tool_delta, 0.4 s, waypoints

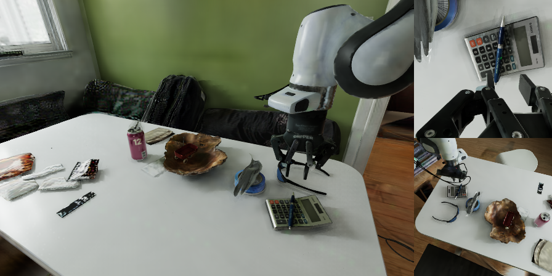R 213 309 434, 0 100 -1, 94 -1 -34, 37. Camera 453, -1 44 90, 100 2 0

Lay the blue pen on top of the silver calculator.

R502505497500502501501
